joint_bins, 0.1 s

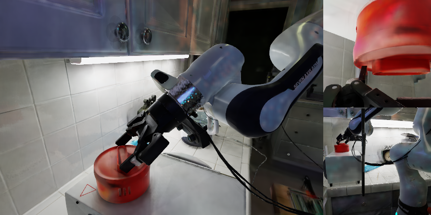R joints 109 -24 -83 -131 -22 174 -7, 597 312 269, 53 55 -65, -72 70 1, 83. Camera 394 537 492, 39 -85 -34, -90 -43 3

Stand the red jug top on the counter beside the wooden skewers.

128 128 128 128 128 128 128 243
